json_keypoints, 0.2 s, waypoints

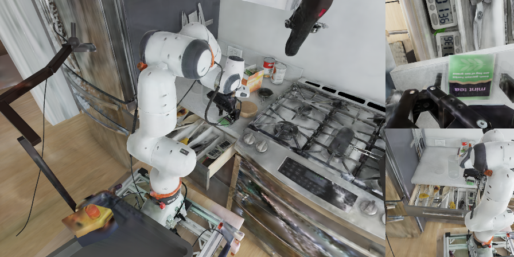R 498 -7 18, -3 0 -100, 35 94 -1, 81. Camera -374 -389 845, 60 41 -69, 56 -83 0
{"arm": {"points": [502.0, -6.6, 138.0, 480.7, -54.0, 18.6, 515.8, 40.9, 17.5]}}

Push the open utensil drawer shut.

{"arm": {"points": [501.6, -6.7, 128.0, 482.9, -54.6, 8.1, 519.2, 40.9, 7.9]}}
